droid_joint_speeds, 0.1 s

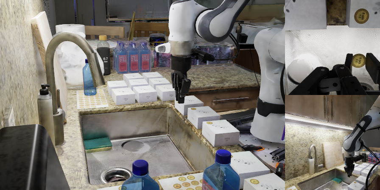R joints -12 -22 -13 -163 -7 141 -9, 318 -140 86, -1 2 -100, 17 99 2, 18. Camera 875 772 459, -39 -87 -32, -91 41 0

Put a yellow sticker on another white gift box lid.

[-0.36, 0.02, -0.43, 0.03, -0.24, 0.02, -0.58, 0.90]
